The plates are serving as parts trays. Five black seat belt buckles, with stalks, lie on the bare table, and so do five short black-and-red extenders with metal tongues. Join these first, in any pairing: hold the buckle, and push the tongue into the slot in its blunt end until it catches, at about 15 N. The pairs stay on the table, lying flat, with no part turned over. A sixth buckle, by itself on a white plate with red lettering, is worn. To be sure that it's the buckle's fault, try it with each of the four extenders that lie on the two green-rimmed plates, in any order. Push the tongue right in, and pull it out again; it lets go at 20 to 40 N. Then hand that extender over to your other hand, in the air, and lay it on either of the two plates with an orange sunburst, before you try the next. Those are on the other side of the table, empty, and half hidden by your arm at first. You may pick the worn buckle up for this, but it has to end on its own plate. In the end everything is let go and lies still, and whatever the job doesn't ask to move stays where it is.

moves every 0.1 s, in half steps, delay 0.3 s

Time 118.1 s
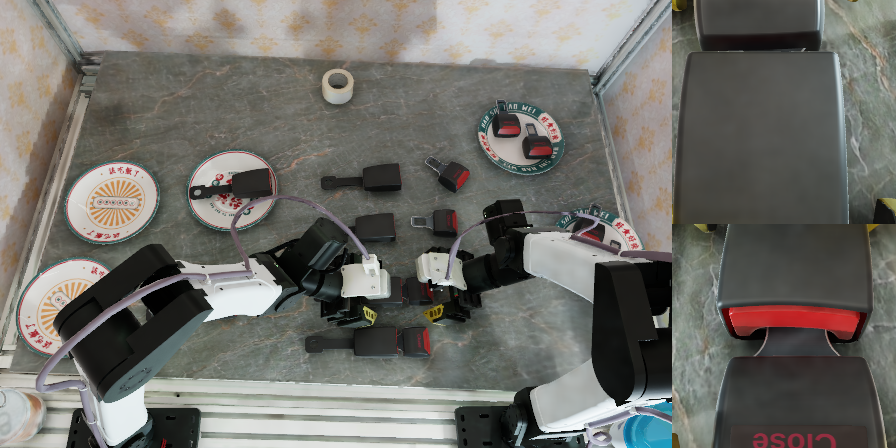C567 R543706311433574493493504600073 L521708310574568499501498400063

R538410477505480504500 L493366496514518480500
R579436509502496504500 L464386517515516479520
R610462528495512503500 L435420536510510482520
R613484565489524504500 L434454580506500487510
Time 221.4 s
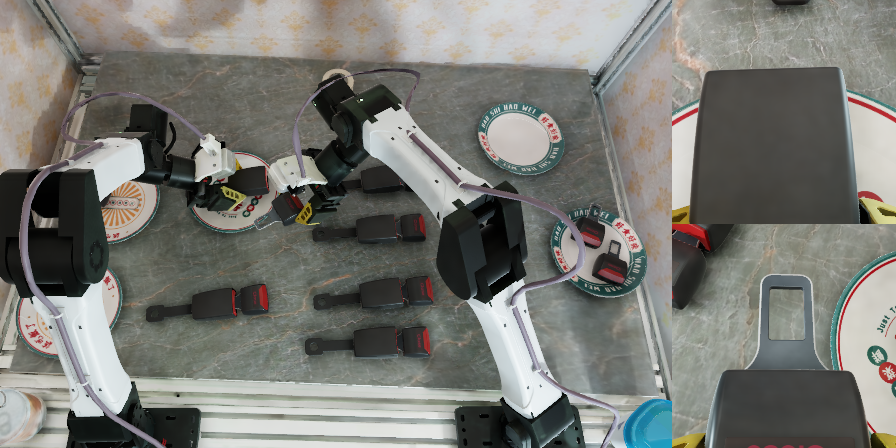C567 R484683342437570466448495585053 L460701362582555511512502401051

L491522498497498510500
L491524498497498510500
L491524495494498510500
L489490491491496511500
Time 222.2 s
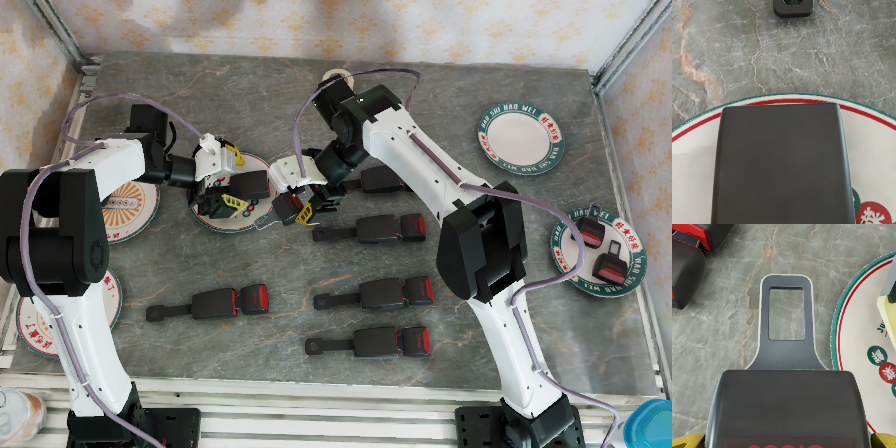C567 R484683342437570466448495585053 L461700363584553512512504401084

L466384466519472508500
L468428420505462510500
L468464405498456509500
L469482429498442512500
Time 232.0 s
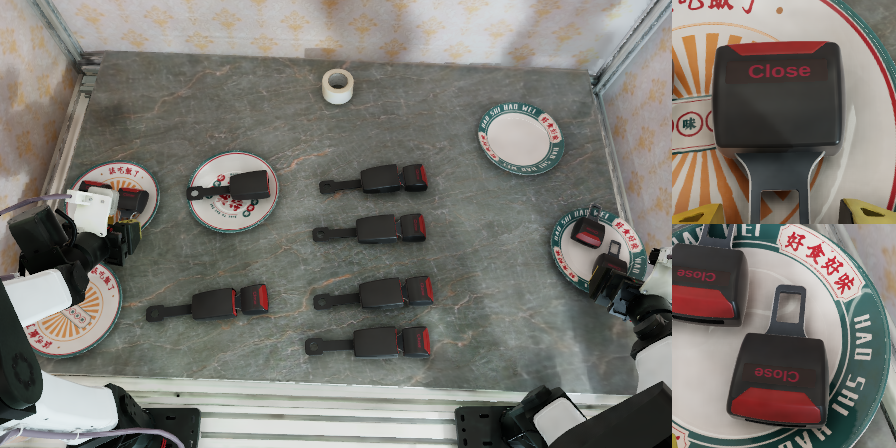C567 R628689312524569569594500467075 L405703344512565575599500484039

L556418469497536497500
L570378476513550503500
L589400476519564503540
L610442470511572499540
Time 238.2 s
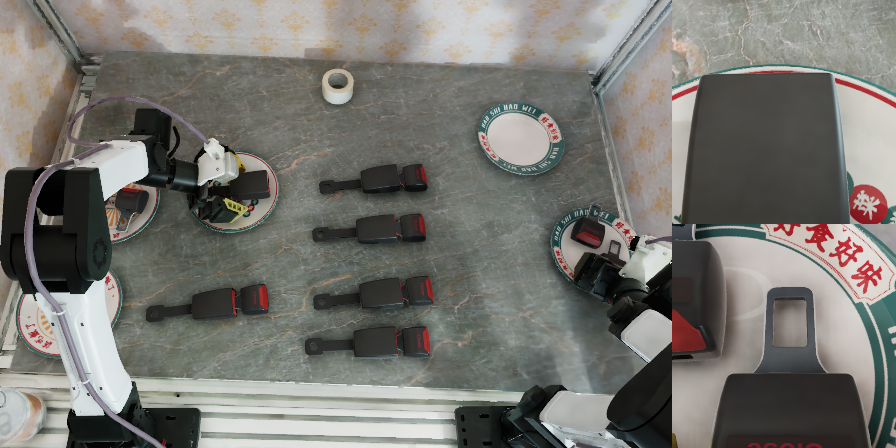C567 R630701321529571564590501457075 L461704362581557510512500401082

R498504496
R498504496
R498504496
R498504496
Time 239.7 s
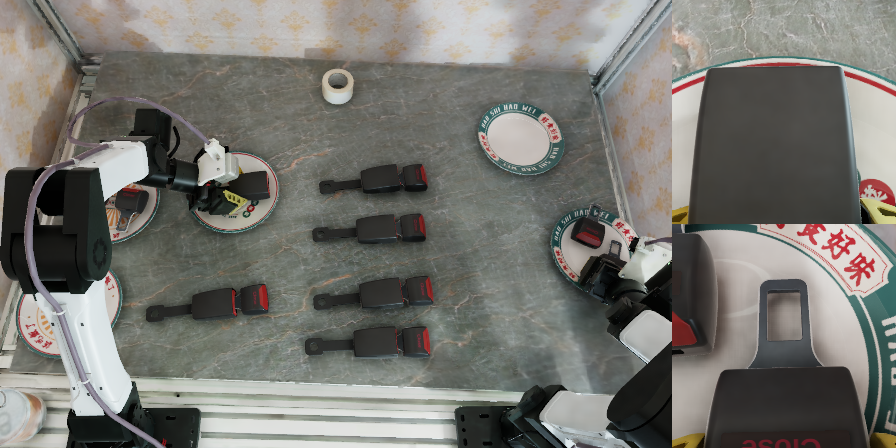C567 R630702320531572563590500456053 L460704362581558511513501401049

R424398496502456507490 L494386439514504496490
R396400493512442502490 L490380397512502492490
R367418484514432502490 L489392365505498488490
R349444474513428503490 L495406364502492488490
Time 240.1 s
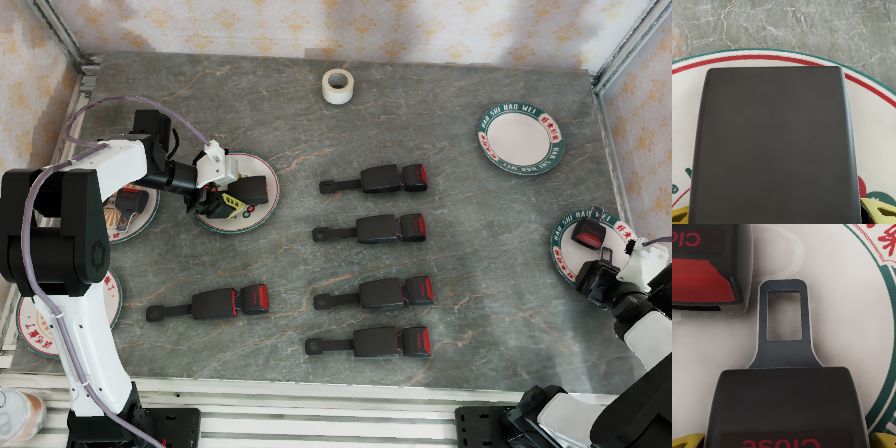C567 R625699316522578559592503461053 L459702358579561508512497401049

R343462469512426505490 L502414378502488488490
R349470477512430505490 L527410428514494486490
R356464490513434503490 L545406465522500487490
R359458511517432501490 L546444489514504486490
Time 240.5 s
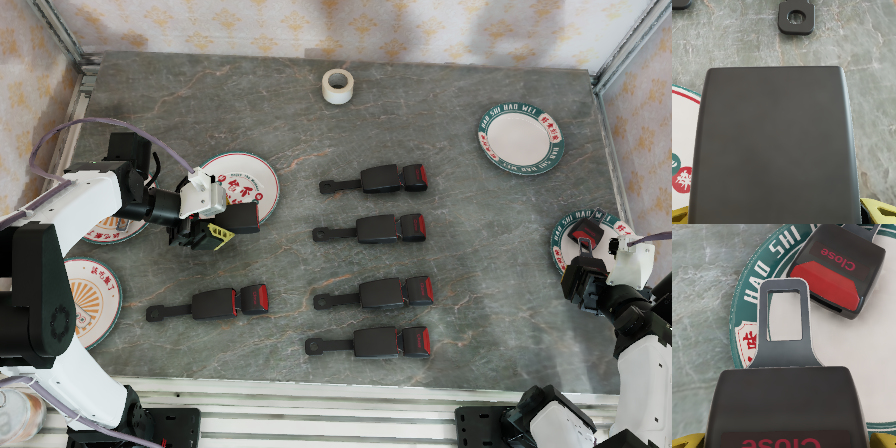C567 R608687314506574567599503488053 L458690336578562508513497401049

R360454525518430500490 L542486488503506487490
R353452530520428501490 L522500495499502489490
R348444533523424501490 L516494503502500488490
R344438532526422504490 L512486510505498488490
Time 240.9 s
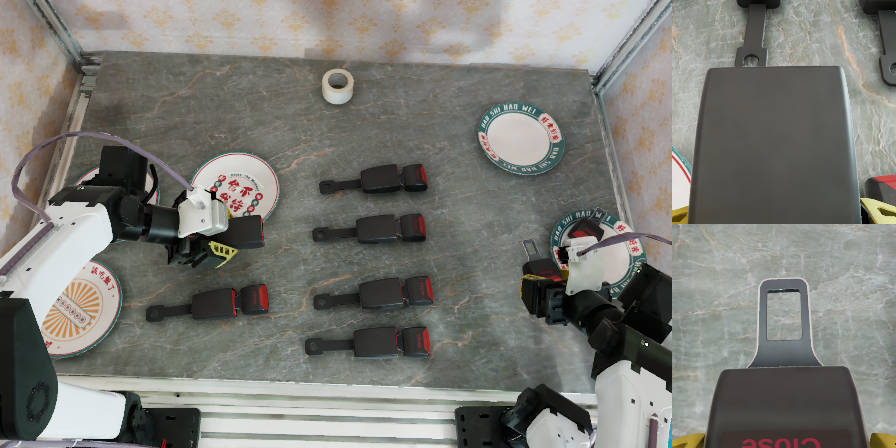C567 R587683313482572567597503522053 L463681328579561510512501401049

R343428540529422506490 L511484512505500488490
R341426538531420510490 L512486510505500488490
R338424536531418513490 L512484510506500490490
R342430534527418515490 L511484509505500488490
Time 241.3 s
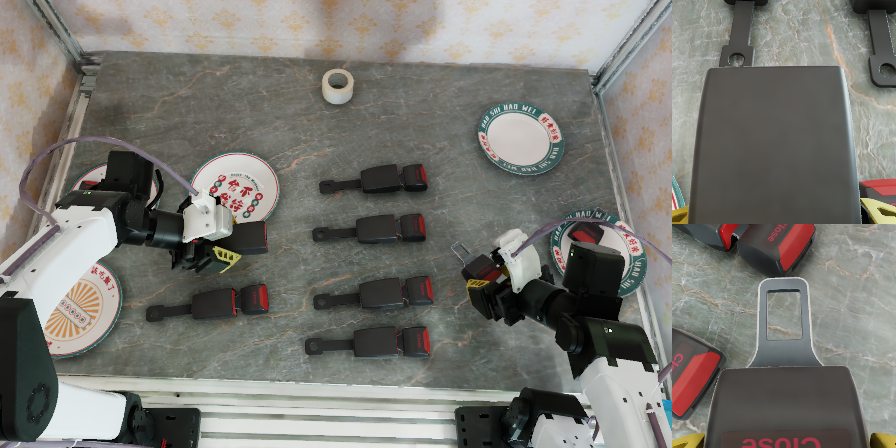C567 R561683313455572553579504561053 L463683326579561509512499401049

R343436530522416514490 L512486505503502490490
R347438541518418516490 L510488501502502491490
R350442546515418516490 L506492500501502493490
R354442560516426519490 L504496498
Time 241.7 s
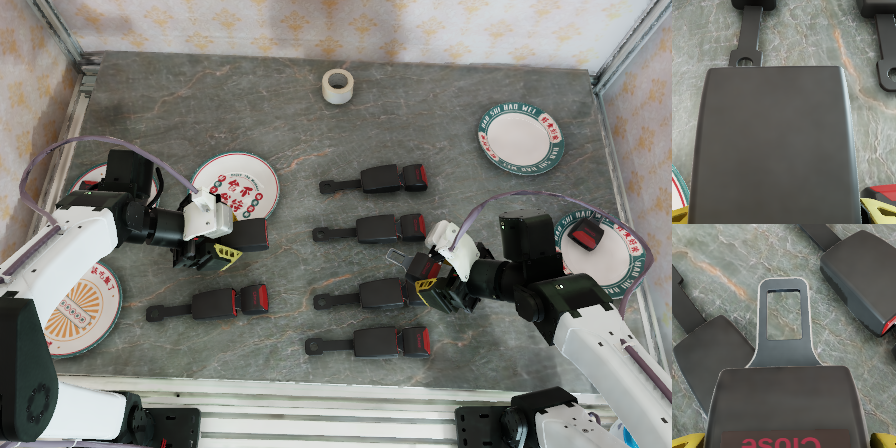C567 R537682314436572528547507588053 L464682328580559511513501401049

R359442561513430519490
R370448563514446520490
R382454562516458519490
R418480522507472514490
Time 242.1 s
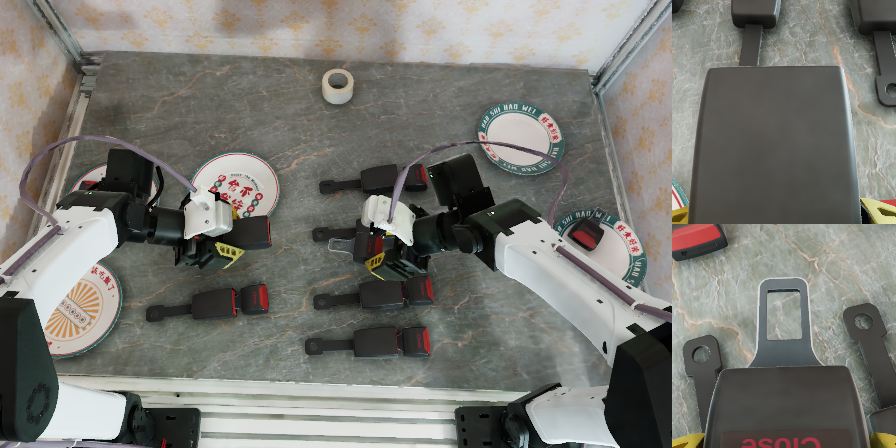C567 R515679324429570504512506599053 L465681328582556511512501401049

R447502491498478512490
R471500478495484509490
R480490486497488510490
R485484490498490512490
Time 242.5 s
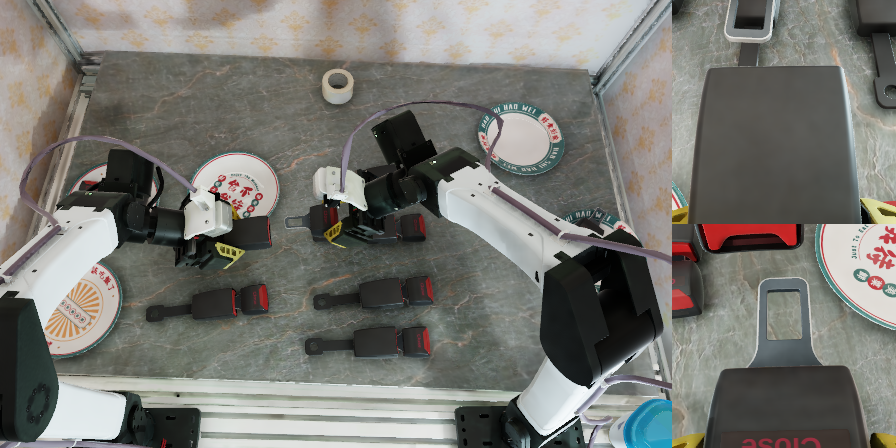C567 R499677334427568495494501600053 L465681328582556510512501401049

R484480491498490512490
R484480491498490512490
R487482494499492510490
R488482498501496508490
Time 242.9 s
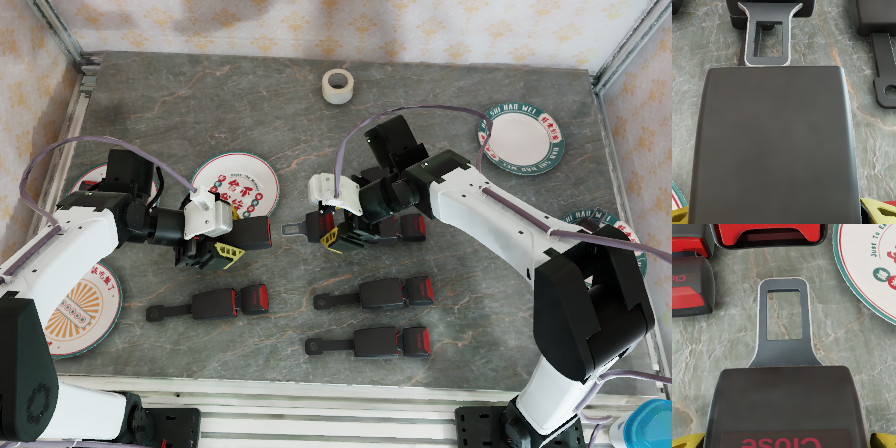C567 R498680332427568492491503600053 L465681328582556510512501401049

R490484502502498507490
R495488503
R496492505
R499496504
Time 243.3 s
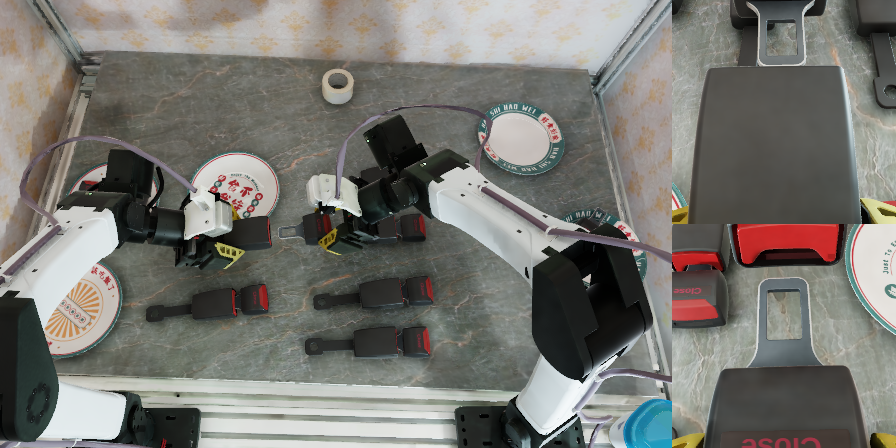C567 R496679330425565488488504599053 L465681328582556510512501401049

R499498504
R499498504
R499498504
R499498504
R499498504
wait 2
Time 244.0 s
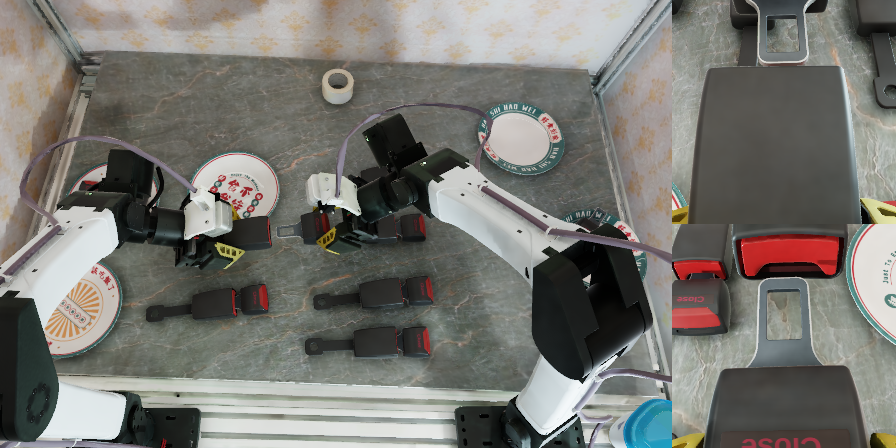C567 R496678330424564488487504599053 L465681328582556510512501401049

hold
hold
hold
R499504502
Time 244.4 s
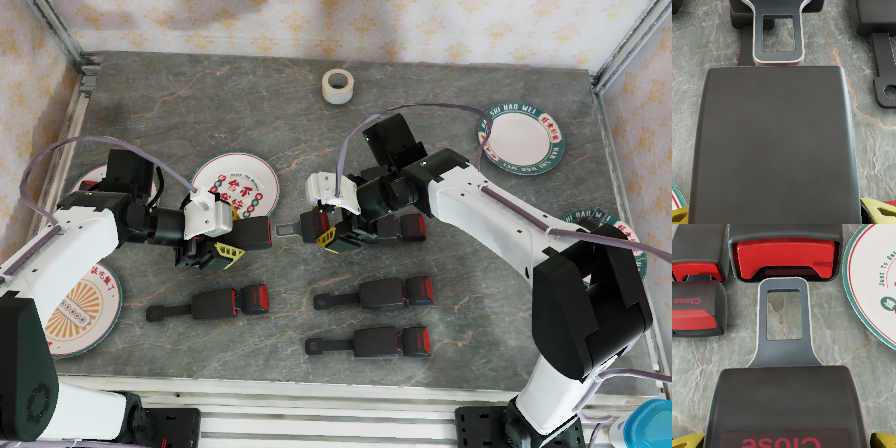C567 R496678331424564488487502599053 L465681328582556510512501401049

R495508506502502501490
R495512503500502500490
R494516500
R495520496
R498522493494500495490
R501522493494500495490
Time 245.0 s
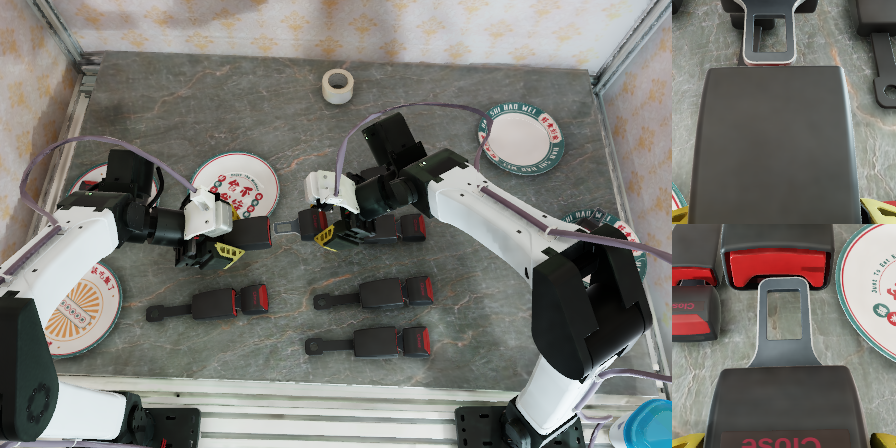C567 R495677332423563490487500599053 L465681328582556510512501401049

R504524495494500495490
R504524495494502495490
R504524495494502495490
R505522497494502495490
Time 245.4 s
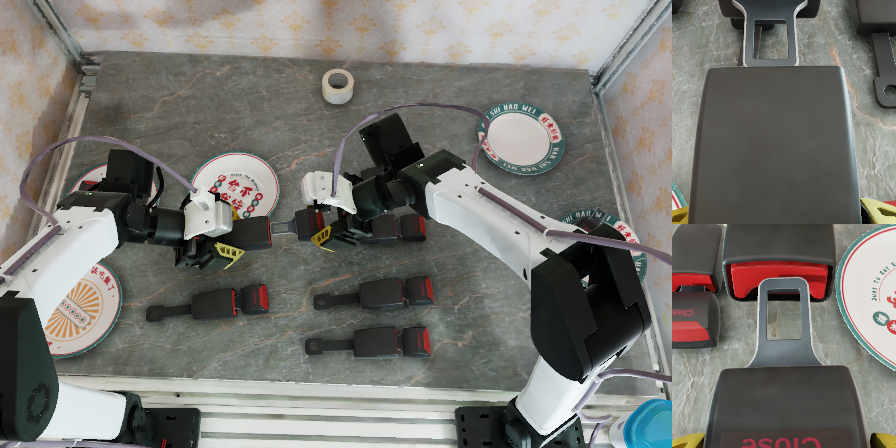C567 R493677331423563490486500599053 L465681328582556510512501401049

R505522497494502495490
R505518497495502496490
R505512497
R505508497
R504506498
R501504498
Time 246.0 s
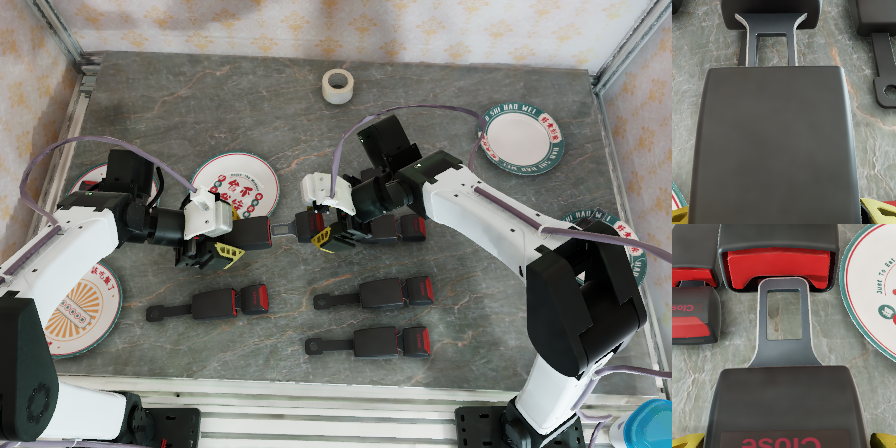C567 R493679331423563489487502599053 L465681328582556510512501401049

hold
hold
hold
hold
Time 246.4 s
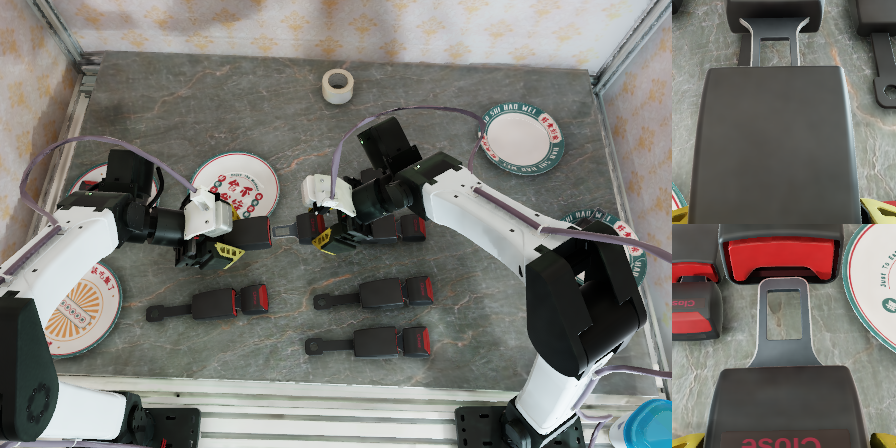C567 R494680331424564489487503599053 L465681328582556510512501401049

hold
R496494502500502500490
R490490502498506499490
R486490504498506499490
R485490505500506500490
R479488503502502501490
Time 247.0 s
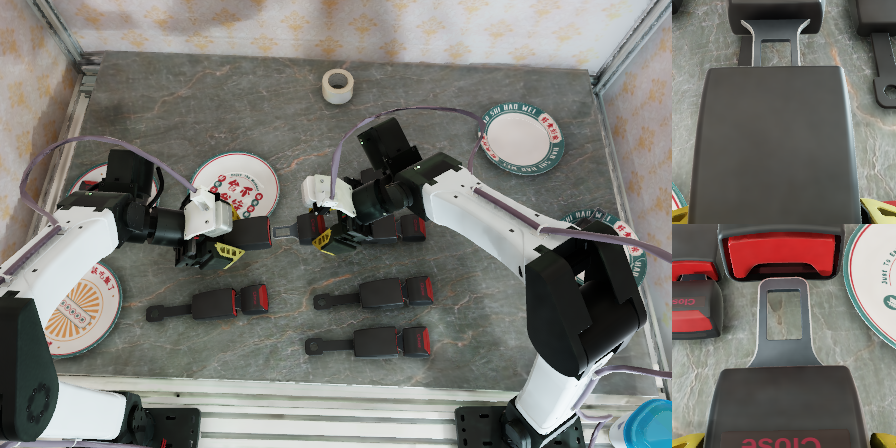C567 R494680331424564489488504599053 L465681328582556510512501401049

R474488499503498503490
R454476492505492510490 L510490498502504494490
R435464487507488516490 L520480496503508487490
R426454485509484521490 L528472495506510484490
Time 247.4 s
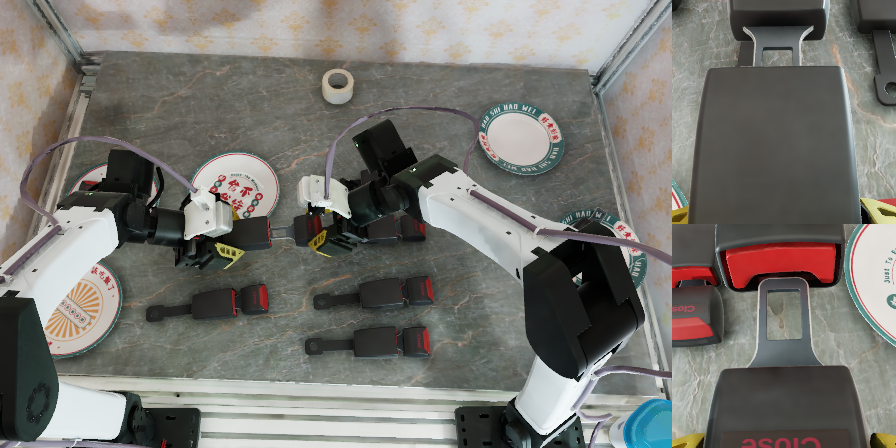C567 R492680330425565489490506599053 L465681328582557510512501401049

R423446479508482525490 L534466494507512480490
R421434475508478531490 L542458494509514477490
R411424469511474536490 L549450492510518469490
R406418465512472539490 L553446490512520468490
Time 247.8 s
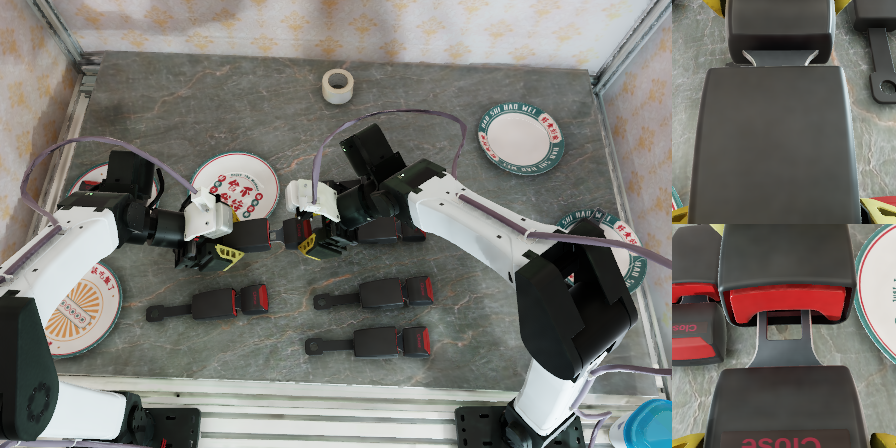C567 R488680329425565489489505599053 L465682327582557510512499401049

R401414463512470542490 L554442489511520465490
R397408460513466543490 L559438487513522464490
R393402456515464547490 L563434485512524461490
R394400455515464547490 L565432485512524461490
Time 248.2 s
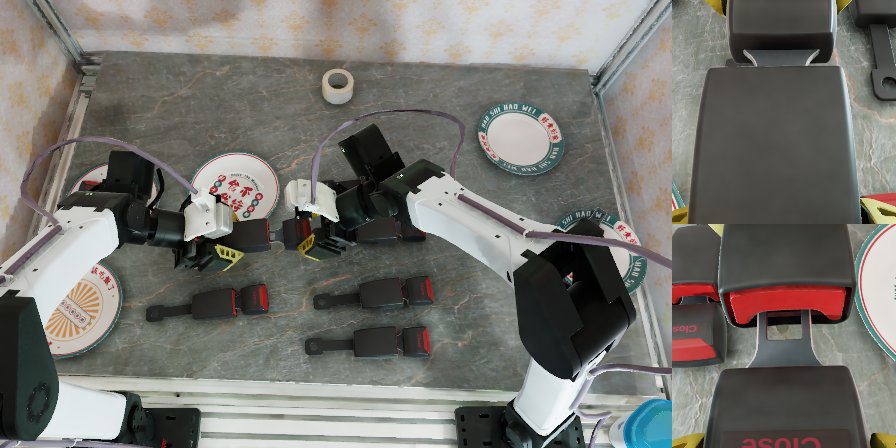C567 R488681329425565489490505599053 L465682327581558510512499401049

R391398452515462550490 L567430483512526458490
R414420469513472537490 L552446489510520469490
R436442485510482525490 L535462496508512478490
R450456494509488518490 L524472499507508485490
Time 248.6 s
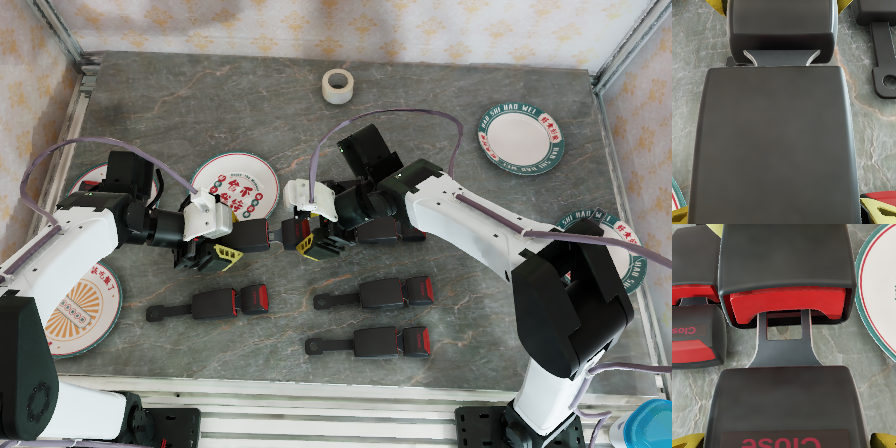C567 R488681329425565489490506599053 L464682327581558510513499401049

R465470501507494511490 L514482502505504491490
R463470500507492511490 L516480503506506490490
R462468499507492511490 L517480501506506490490
R462468499507492511490 L517478501506506490490
R462468499507492511490 L517478501505506488490
R463466497505492512490 L518478500505506488490
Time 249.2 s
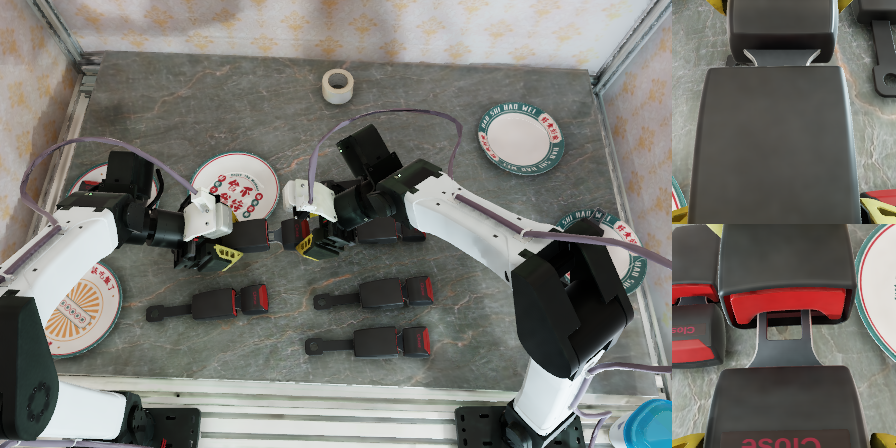C567 R488681329426566489490506599053 L464683327581558510513499401049

R464466499505492512490 L518478500505506488490
R466468497505492512490 L520478501505506488490
R466468497505492512490 L521478500505506488490
R466468497507492514490 L521478500505506488490
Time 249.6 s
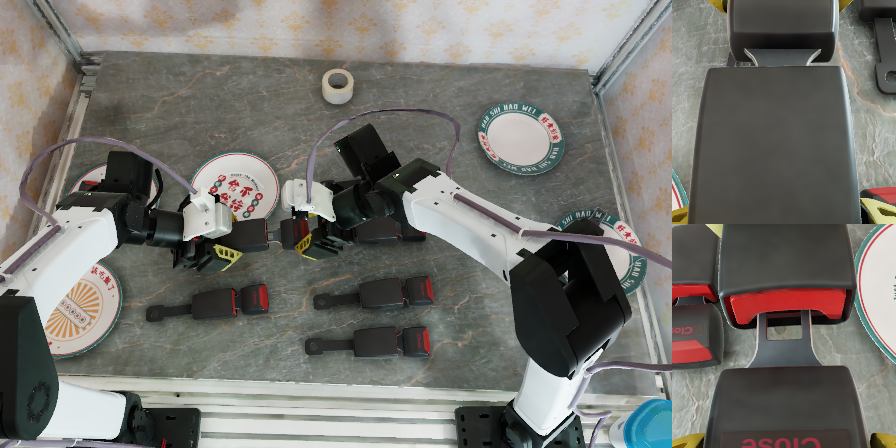C567 R487681329426566489490506599053 L464683327580559510513499401049

R466468497507492514490 L520478501505506488490
R466468497507492514490 L521478500505506488490
R466468497507492514490 L521478500505506488490
R466468497507492514490 L521478500505506488490
R466468497507492514490 L521478500505506488490
R466468497507492514490 L521478500505506488490
R466468497507492514490 L520478501505506488490
R500500500500500500490 L500500500500500500490
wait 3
R485478495504492511490 L517484499503506490490
R471458491507486519490 L531468498507510482490
R453446484501482524490 L541460493523514480490
R436436477491478529490 L549452486538518474490
R428428470514474536490 L551448493508518470490
R422416465540474545490 L552438500472518465490
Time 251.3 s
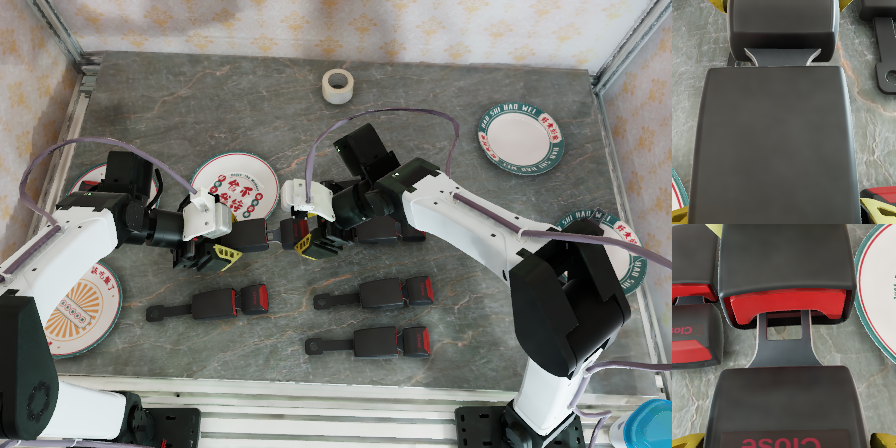C567 R487681329426567489490506599053 L464683327580559510513499401049

R421412469521474544490 L558430494503522469490
R427410472493474539490 L557430483549522471490
R430404464507470541490 L550430487527518468490
R427402459535470548490 L551430499482516466490
